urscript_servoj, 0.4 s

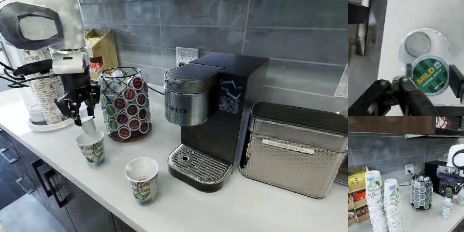R joints 14 -23 -18 -138 -2 116 78, 427 -19 184, -1 8 -100, 98 18 0, 47. Camera 175 -558 474, 70 53 -48, 59 -80 -2
servoj([0.2521, -0.4023, -0.3136, -2.4145, -0.0394, 2.0316, 1.3581])
rq_move(120)

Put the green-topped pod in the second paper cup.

servoj([0.2559, -0.3616, -0.3168, -2.4765, -0.0275, 2.1311, 1.3525])
rq_move(235)
